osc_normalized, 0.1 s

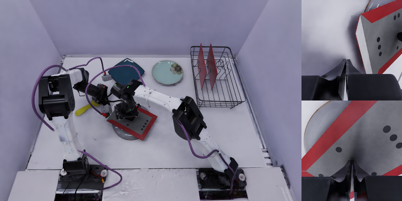R 256 121 45, -13 28 -95, 95 32 -3, 0. L 349 248 24, 2 -75 -66, -59 -55 60, 0. Camera -129 14 855, 52 1 -85, 3 -100 1

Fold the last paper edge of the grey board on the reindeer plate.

[-0.005, -0.001, 0.001, -0.005, 0.006, 0.001, 1.00, 0.002, -0.001, 0.000, -0.003, -0.001, 0.004, 1.00]
